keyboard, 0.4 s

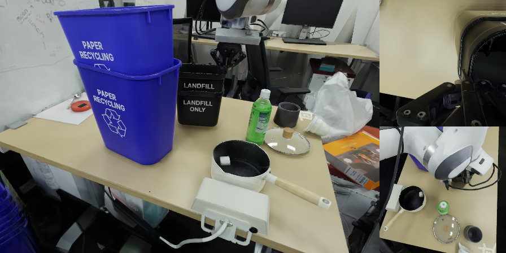R 138 245 770, -2 98 18, -100 -4 9, 4. Camera 468, 1 54 84, 100 -2 0

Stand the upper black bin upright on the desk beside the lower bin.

> r52 x4
